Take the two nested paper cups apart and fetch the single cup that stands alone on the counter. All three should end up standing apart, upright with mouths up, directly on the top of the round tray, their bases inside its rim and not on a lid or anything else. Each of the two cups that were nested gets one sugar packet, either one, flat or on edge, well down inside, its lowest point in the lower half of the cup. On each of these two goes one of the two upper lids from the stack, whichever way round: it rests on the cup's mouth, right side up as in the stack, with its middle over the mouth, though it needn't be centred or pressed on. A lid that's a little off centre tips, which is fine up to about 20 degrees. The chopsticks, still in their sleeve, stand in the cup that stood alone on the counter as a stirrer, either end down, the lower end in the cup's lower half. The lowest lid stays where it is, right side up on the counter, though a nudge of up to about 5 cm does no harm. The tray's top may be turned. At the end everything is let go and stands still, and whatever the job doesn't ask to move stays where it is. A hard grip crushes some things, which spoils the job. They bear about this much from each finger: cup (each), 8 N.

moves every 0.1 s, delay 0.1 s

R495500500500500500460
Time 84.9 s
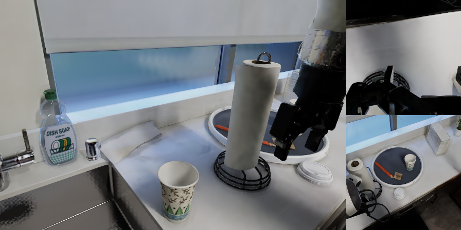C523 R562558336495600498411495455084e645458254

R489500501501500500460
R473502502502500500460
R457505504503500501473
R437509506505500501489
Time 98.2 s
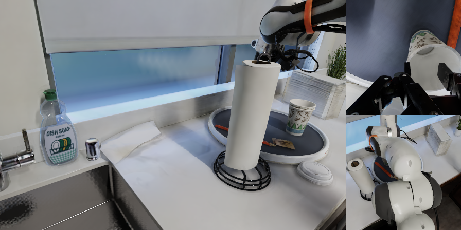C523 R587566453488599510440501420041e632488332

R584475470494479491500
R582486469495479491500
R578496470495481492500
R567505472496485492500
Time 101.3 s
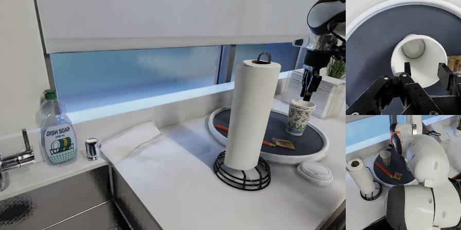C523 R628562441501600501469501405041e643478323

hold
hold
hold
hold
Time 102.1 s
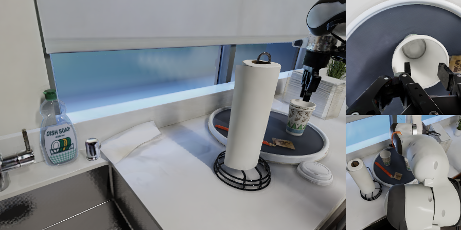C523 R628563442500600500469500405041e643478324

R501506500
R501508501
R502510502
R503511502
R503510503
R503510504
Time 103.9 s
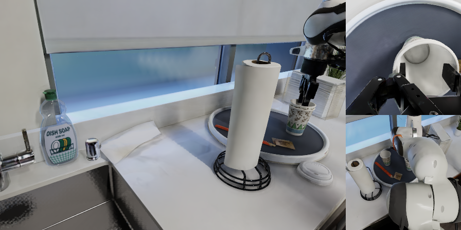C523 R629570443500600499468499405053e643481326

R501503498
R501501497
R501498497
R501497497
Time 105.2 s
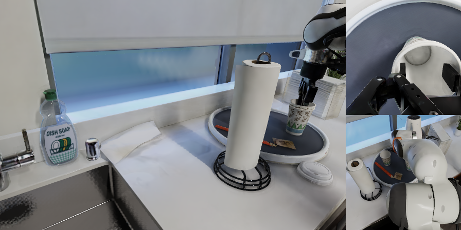C523 R628573443500600501469501405053e643480325

R502509494
R502509494
R502508494
R502508494
R502508494
R502508495
R502508495
R502508495
R502502495
R502496496
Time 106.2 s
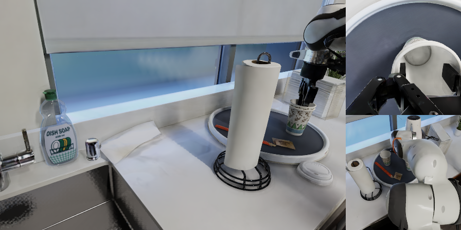C523 R628573442500600501469501405052e643479325

R502482496
R502468496
R501454496
R500445499
R498442501
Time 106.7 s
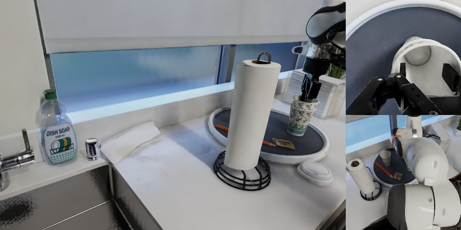C523 R630565441502600501469501405052e643477323

R496443502
R493454503
R491463504498500503500
R479471507498499503500
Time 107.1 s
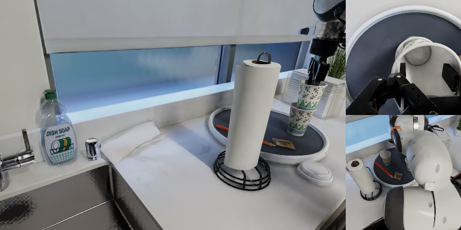C523 R631550440503600501468502405052e642475320

R469474511498499503500
R453477518499498504500
R442481525499497504500
R442493529498498503500
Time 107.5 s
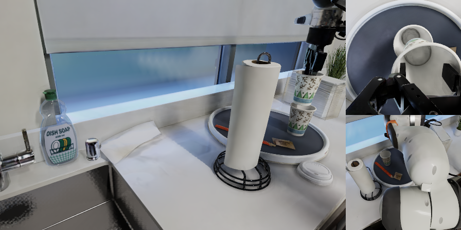C523 R621542441502600501472502404052e639478323

R448504532498499503500
R461521533499499502500
R471532533499499502500
R481548529499499502500
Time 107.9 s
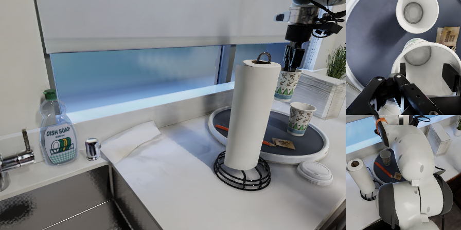C523 R607548448502600500478500403052e634487331

R487558527499498502500
R492560523
R496557519500497502500
R497546513
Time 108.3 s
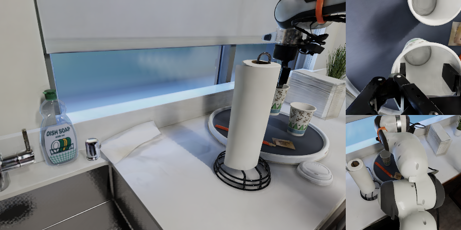C523 R605564453501600499480499402052e633494336

R499536508
R500523505
R501514504
R502507503
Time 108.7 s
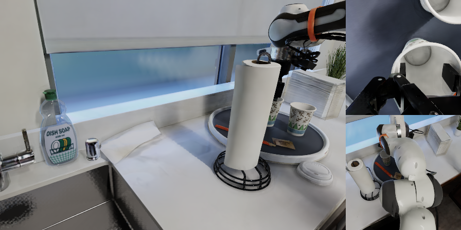C523 R604574454501600499481499402052e633497338

R502503504
R502501504
R502500504
R502500504
R502500504
R501500504500500501484
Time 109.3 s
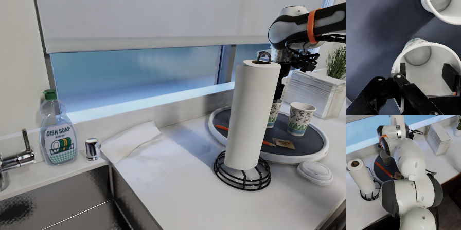C523 R604575454501600499481500402052e633497338

R500500503500500501484
R498500503500500501484
R497500502
R497501502
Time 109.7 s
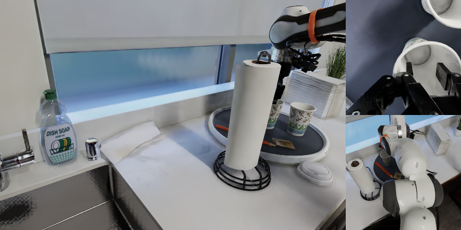C523 R605575454501600499481499402036e633497339

R498501503
R500500500
R500500500
hold
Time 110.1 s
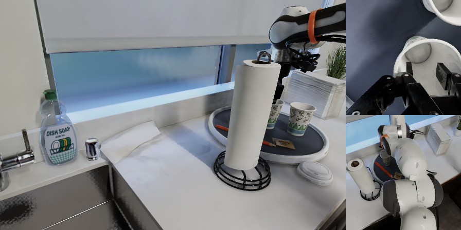C523 R604575455500600499481500402036e633497339

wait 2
R500494499
R500488499
R500481498
R501476496
R500477486499500501532
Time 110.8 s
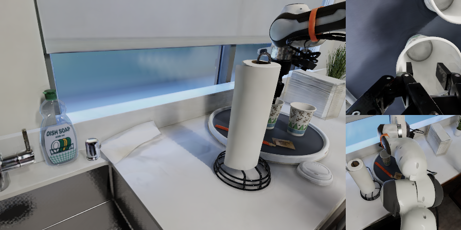C523 R604572456500600501481500402036e634497338

R500479475500500502532
R499482456501501508531
R500486455500501508519
R501487438500502513506
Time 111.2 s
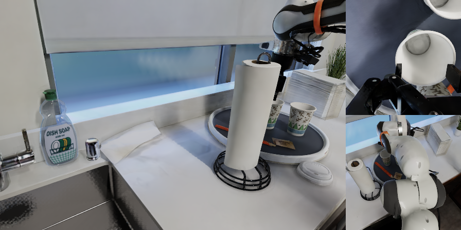C523 R602567453494600503481502402068e636491334

R501492424502503519500
R503497431502504517500
R508502418503505520500
R508511417504506522500
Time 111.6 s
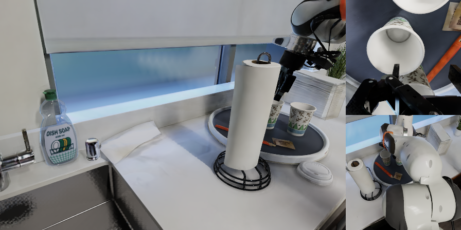C523 R599564439470595507480501402068e642475319

R509518417505507524500
R515530426505508521500
R517537436505508519500
R518546452504508518500
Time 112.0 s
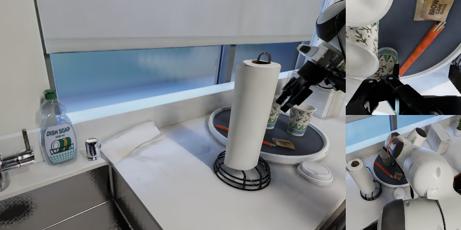C523 R599570424449585513477501403068e644467309

R519552466504508518500
R518550479503507515500
R517547489502506512500
R512537495501505509500
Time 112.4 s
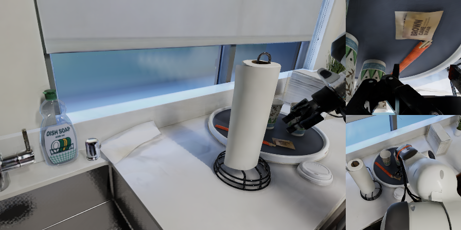C523 R603584417436574518473501404068e647467308

R507528498500505506500
R504516498500505504500
R503507499500505502500
R503501499500504502500
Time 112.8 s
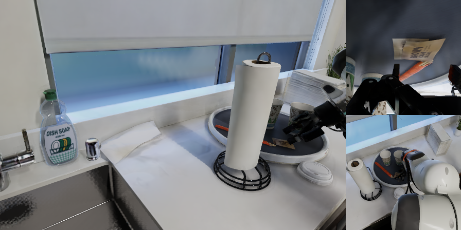C523 R604591417433572519473500404068e650470312

R504500498500504501500
R505501498500504501500
R505501497500504501500
R505502496499503501500
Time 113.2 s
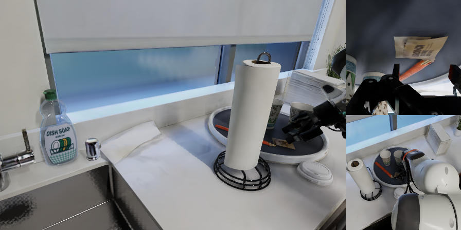C523 R603590418432571521471500404068e650470312

R505503494
R504503494
R502502495
R501500496
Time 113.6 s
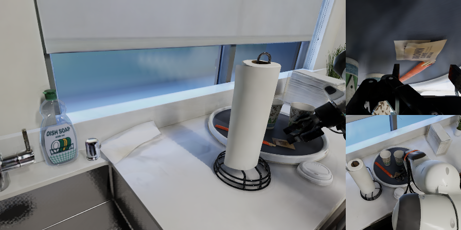C523 R604591417432570521469499405068e650470312

R501499498
R501498499
R501498499
R500497499
R500497499
R499498499
R499498498
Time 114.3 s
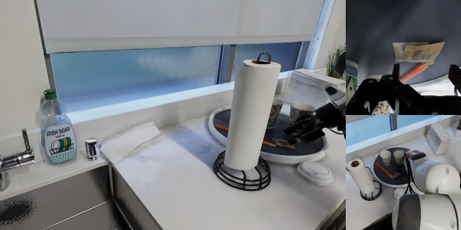C523 R605591417432571521469499405068e650470312

R499499498
R499500498
hold
hold
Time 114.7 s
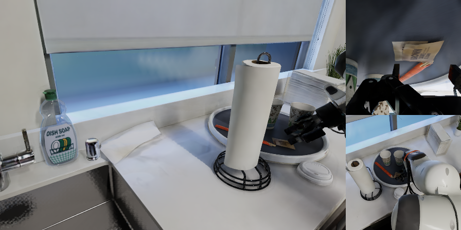C523 R605591416433571521470500405068e650470312

hold
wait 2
R500503501500501500500
R500507501
R500512501500502500500
